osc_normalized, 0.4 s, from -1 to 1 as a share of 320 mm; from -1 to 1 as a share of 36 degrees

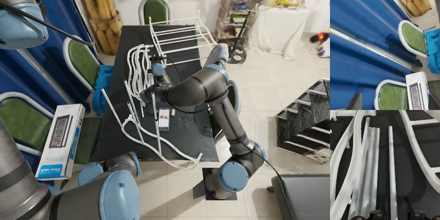R 810 52 30, 70 7 -71, 10 -99 0, 24. L 349 386 742, 54 53 -65, 1 -78 -62, 88. Camera -117 -17 972, 52 0 -86, 0 -100 0

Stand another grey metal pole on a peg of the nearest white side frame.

[-0.001, 0.001, -0.038, 0.000, 0.000, 0.000, 0.44, 0.000, 0.000, 0.000, 0.000, 0.000, 0.000, -1.00]
